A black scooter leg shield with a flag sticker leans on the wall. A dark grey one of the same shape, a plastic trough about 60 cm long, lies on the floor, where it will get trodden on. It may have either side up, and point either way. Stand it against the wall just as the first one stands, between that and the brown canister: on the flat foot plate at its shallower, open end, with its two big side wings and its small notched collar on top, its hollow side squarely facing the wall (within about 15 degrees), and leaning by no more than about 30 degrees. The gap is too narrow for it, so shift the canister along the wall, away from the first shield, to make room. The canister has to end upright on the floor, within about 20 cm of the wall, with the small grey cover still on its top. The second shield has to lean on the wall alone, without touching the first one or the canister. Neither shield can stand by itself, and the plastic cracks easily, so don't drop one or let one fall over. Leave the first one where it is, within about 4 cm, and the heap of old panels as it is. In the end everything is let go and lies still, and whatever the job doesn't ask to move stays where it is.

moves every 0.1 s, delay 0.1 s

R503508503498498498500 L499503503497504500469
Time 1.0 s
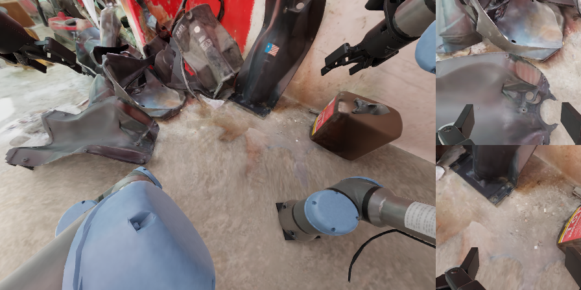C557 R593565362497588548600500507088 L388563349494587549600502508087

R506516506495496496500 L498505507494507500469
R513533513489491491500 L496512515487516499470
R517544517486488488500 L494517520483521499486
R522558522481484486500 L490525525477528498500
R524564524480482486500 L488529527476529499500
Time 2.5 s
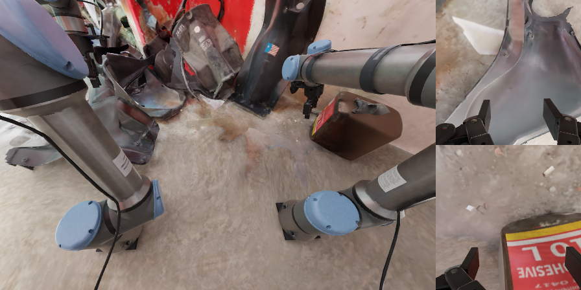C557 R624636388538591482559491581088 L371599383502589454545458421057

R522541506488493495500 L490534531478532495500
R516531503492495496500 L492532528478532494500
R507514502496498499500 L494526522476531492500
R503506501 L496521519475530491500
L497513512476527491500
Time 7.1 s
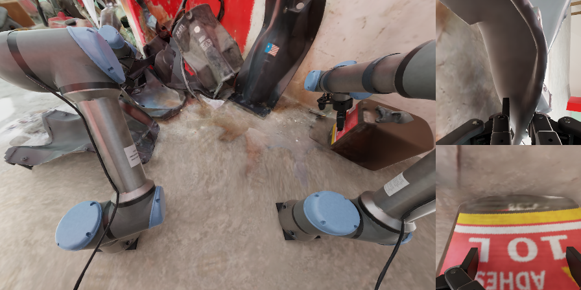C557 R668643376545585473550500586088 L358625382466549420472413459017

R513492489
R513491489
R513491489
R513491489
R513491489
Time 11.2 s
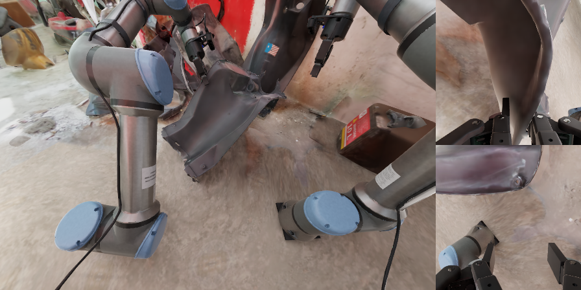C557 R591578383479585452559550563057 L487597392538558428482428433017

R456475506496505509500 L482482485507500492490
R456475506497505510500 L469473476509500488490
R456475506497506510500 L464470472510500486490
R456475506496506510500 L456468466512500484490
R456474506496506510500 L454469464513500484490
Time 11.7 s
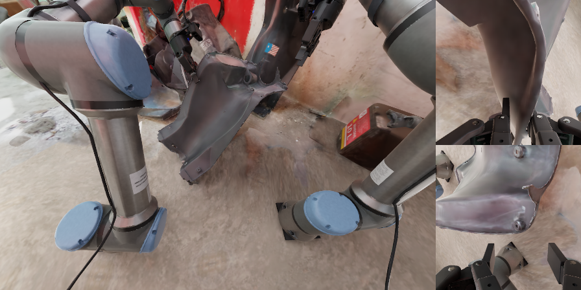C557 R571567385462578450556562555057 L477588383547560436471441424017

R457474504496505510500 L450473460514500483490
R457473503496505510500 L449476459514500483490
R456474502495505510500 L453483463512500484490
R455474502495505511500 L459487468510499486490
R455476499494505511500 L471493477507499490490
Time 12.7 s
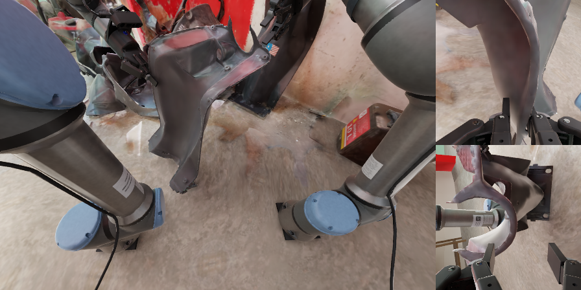C557 R533547385433551445538586533057 L448576359567556452458476412017

R481504489494501504500
R486504491496501503500
R494502495
R497500498
hold
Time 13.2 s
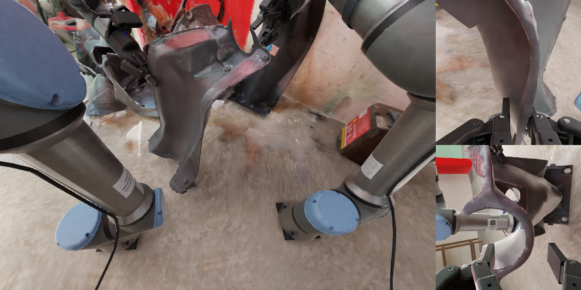C557 R526548381430543443534590526057 L448576359567556452458476413017

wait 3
R496505496500500502500
R493512492499500504500
R484520484498500506500
R479524480498500506500
R477520479499500504500
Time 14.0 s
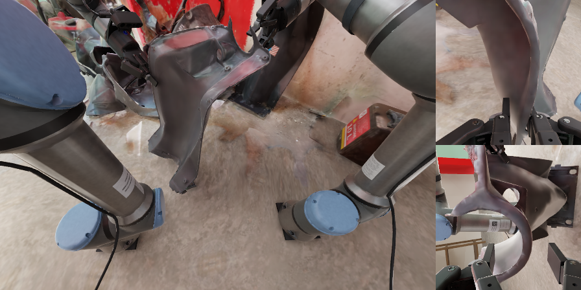C557 R522553378428538442529592525057 L448576359567556452458476413017

R481514483
R484508487
R485507488
R491504493500500500460
R496502497500500500460
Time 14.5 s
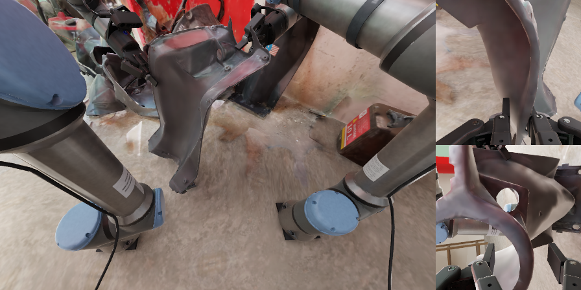C557 R514559371427536442527593525056 L448576359567556452458476413017

R500500500500500500460
R500500500500500500461
R500500500500500500475
R500500500500500500482
R500500500500500500482
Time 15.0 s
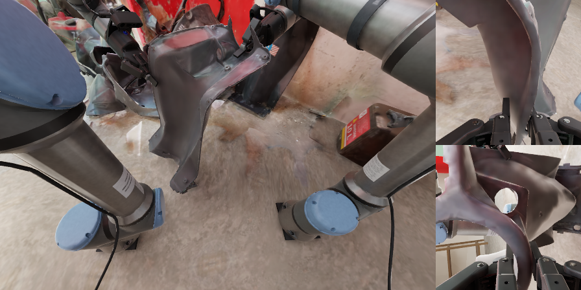C557 R513559370427536442527593525019 L448576359567556452458476413017

R500500500499500500482
hold
hold
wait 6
L500500500500500500540
L500500500500500500540
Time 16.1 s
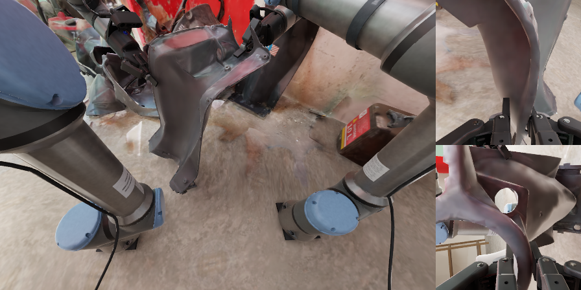C557 R513559370427536442527593524019 L448576359567556452458476413017

L500500500500500500540
L500500500500500500530
L500501500500500500517
hold
hold
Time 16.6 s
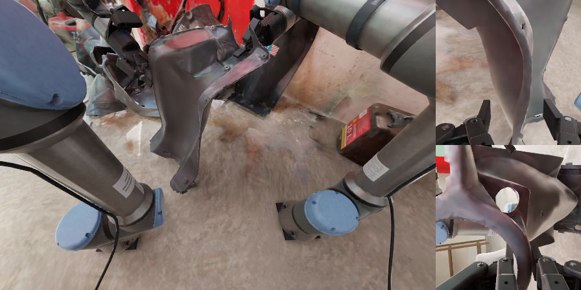C557 R513559370427536442527593524019 L448576359567556452458476413057

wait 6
L494495504
L488490508
L475478518
L467470524
R502491499501501500490 L462462528
R503482498501502499490 L464461526
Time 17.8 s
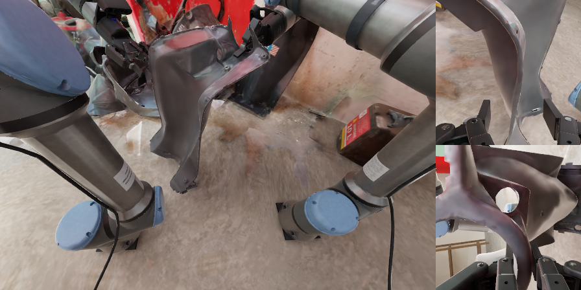C557 R513559370427536442527593524019 L440568366567556452458476413057

R514467492503508496490 L473468520
R523459487505513492490 L480476515
R534458481507518489490 L490489506
R536462480507520487490 L495495503
R537470479506521486490
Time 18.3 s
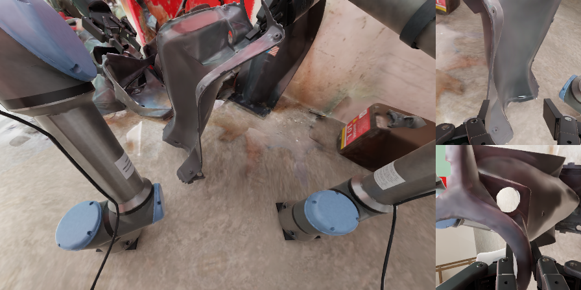C557 R522544365423547457540588524019 L430557373567556452458476413057

R535473480505522486490
R533480483503522487490
R532481485503522487490
R531485488502522487490
R531487489501522487490
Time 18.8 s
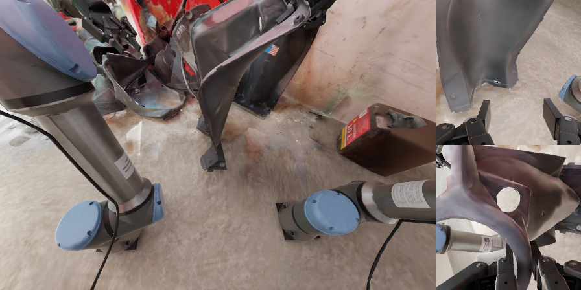C557 R538533358426566487565575512019 L430557373567556452458476413057

R530491492500522488490
R529492493500522489490
R529495497499522489490
R529496498499523489490
R530499502498524490490
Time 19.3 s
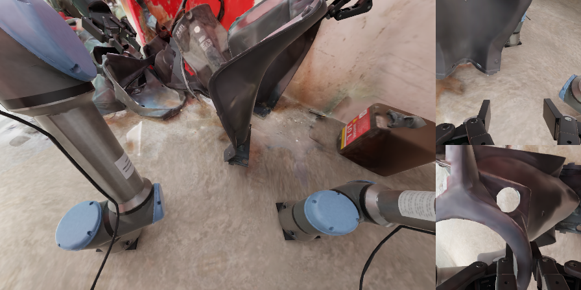C557 R552530355439579511577562486019 L430557373567556452458476413057

R531499504498524490490
R533502509496525491490
R534502511495526491490
R537501514495528493490
R539499517495530493490
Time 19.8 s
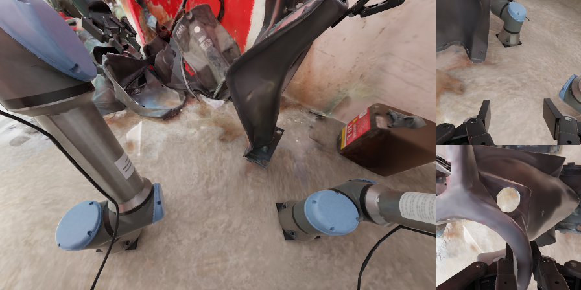C557 R566530358460588526574548453019 L430557373567556452458476413057

R544498523494532494490
R547499527494534494490
R553500533494536496490
R554501535494538497490
R558501538495539498490
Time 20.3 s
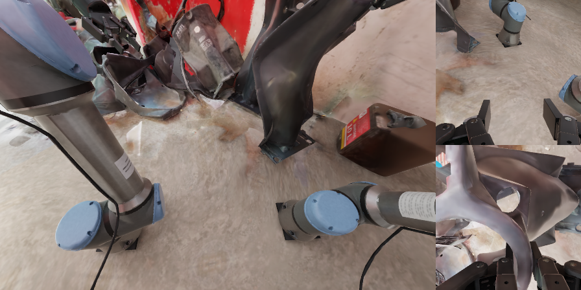C557 R587530369483593533543537418019 L430557373567556452458476413057

R558501539495539498490
R559501541496538499490
R559502542497538500490
R559502542498539500490
R559502541499539500490
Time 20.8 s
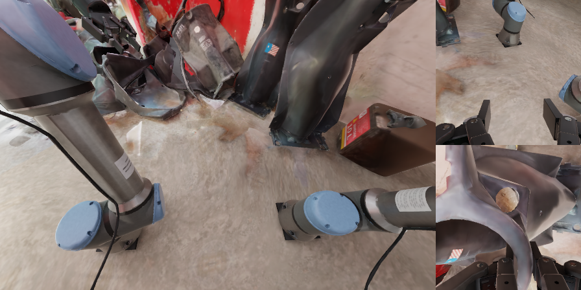C557 R613530387504595530488530405019 L430557373567556452458476413057

R551502536499534500490
R544503531500528500490
R531504522500520500490
R524504516500515500490
R514508510500510500490
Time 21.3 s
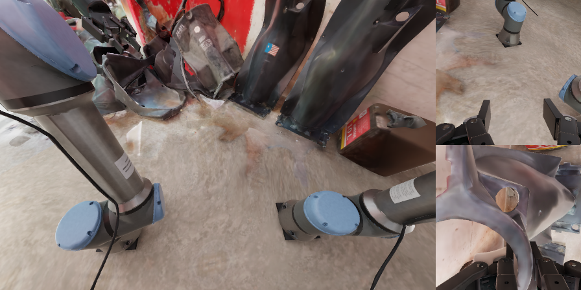C557 R632532402517596524447529420019 L430557373567556452458476413057

R511511508500507500490
R506509505500504500490
R504504502
hold
hold
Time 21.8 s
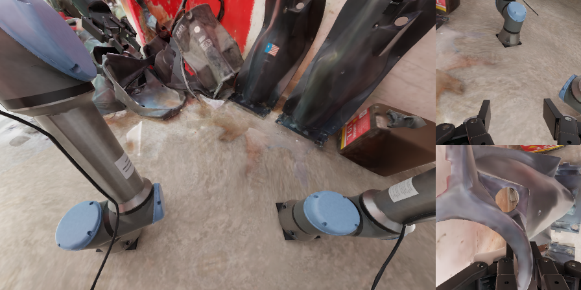C557 R635535404518596522441528425019 L430557373567556452458476413057

hold
R503502502
R504504505500499501490
R505506506
R505507507499498502490
R505506506499498502490
R505506507499498502490
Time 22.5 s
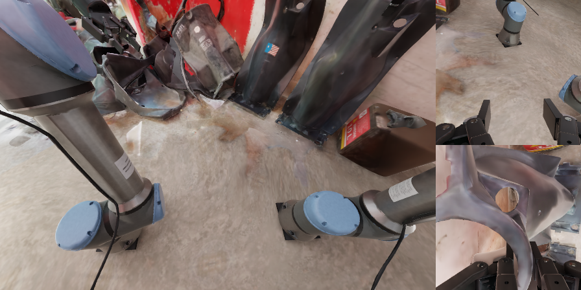C557 R637536406517596522442527424019 L430557373567556452458476413057

R505506506499498502490
R505505506
R504505504
R501505502
R500506501
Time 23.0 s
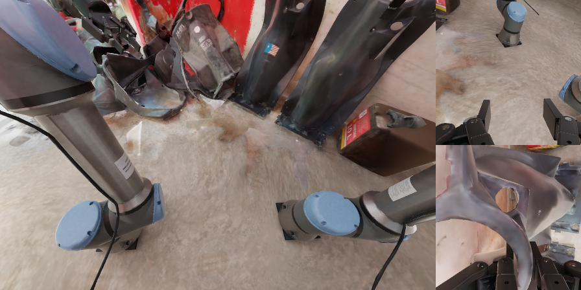C557 R639539408514597521443525422019 L430557373567556452458476413057

R499505500
R500500500
hold
hold
hold
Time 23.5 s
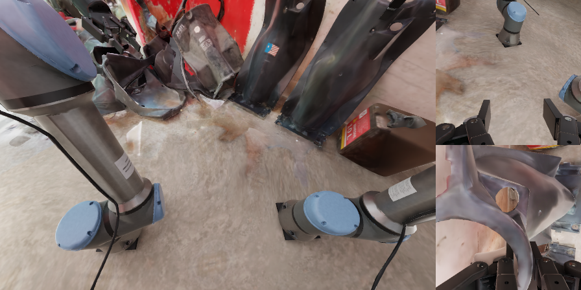C557 R640539408514597521443525422019 L430557373567556452458476413057

hold
R500500500501500500540
R500500500501500500540
R500500500501500500540
R500501500500500500532
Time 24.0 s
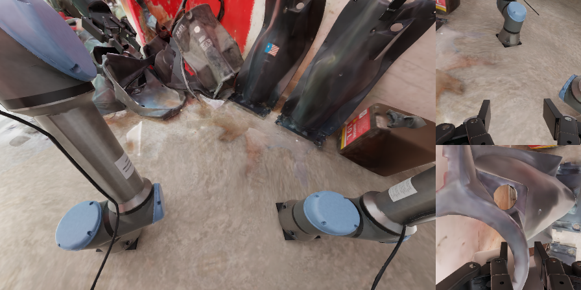C557 R640539408514596522443526422035 L430557373567556452458476413057

R500501500500500500520
R500501500500500500508
hold
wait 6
R499492498
R498484497
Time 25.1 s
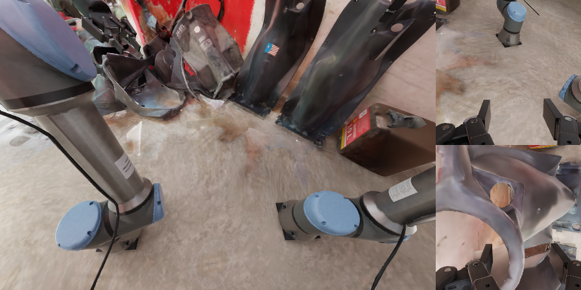C557 R640539408514597522443526422062 L430557373567556452458476413057

R495473494
R493470493
R485467482
R479468474
R478476472
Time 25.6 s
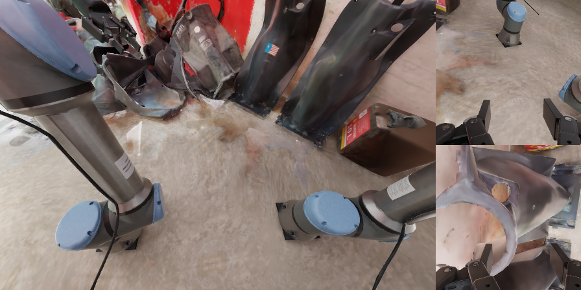C557 R635526402514597522443526422062 L430557373567556452458476413057

R483482478
R491492489
R496497496
hold
hold
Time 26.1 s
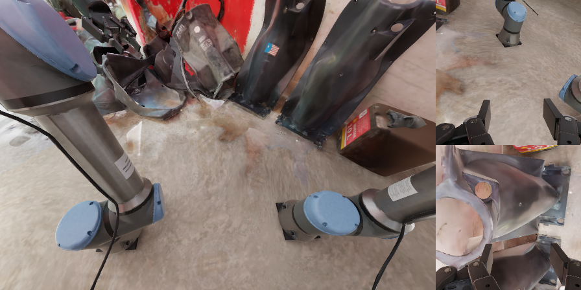C557 R631521397514596522443526422062 L430557373567556452458476413057

hold
hold
hold
hold
hold
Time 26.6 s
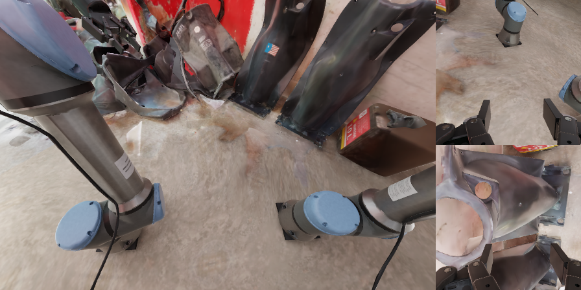C557 R631521397514596522443526422062 L430557373567556452458476413057

hold
hold
hold
hold
hold
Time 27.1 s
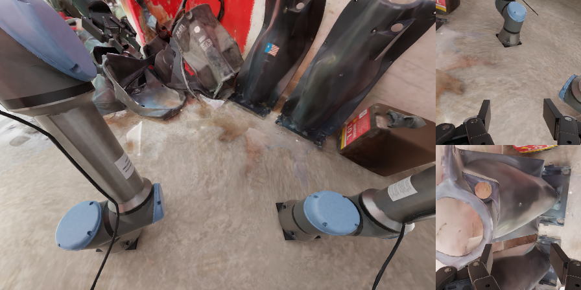C557 R631521397514596522443526422062 L430557373567556452458476413057

hold
hold
hold
hold
hold
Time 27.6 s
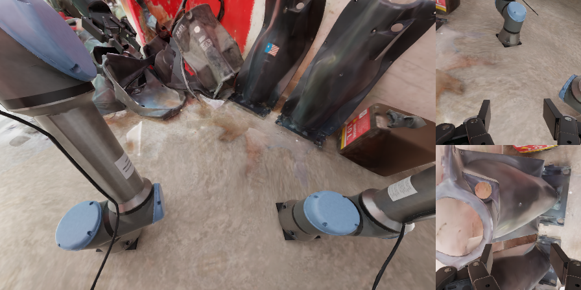C557 R631521397514596522443526422062 L430557373567556452458476413057

done
